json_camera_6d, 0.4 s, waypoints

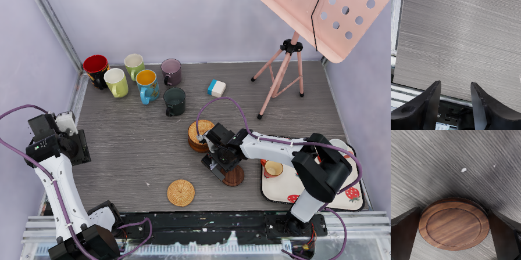R 113 143 995, -17 32 93, 69 -64 35, 83. L -364 92 853, -11 2 99, 96 -25 12, 38. Camera 951, -2 -50 -86
{"right": {"position": [0.113, 0.143, 0.995], "rotation": [-0.707, -0.697, 0.114, 0.686, -0.639, 0.349], "gripper": 0.083}, "left": {"position": [-0.364, 0.092, 0.853], "rotation": [-0.255, -0.967, -0.006, 0.960, -0.254, 0.115], "gripper": 0.038}}

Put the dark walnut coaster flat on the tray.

{"right": {"position": [0.102, 0.114, 0.961], "rotation": [-0.702, -0.709, 0.061, 0.680, -0.642, 0.354], "gripper": 0.077}, "left": {"position": [-0.364, 0.091, 0.853], "rotation": [-0.254, -0.967, -0.007, 0.960, -0.254, 0.115], "gripper": 0.038}}
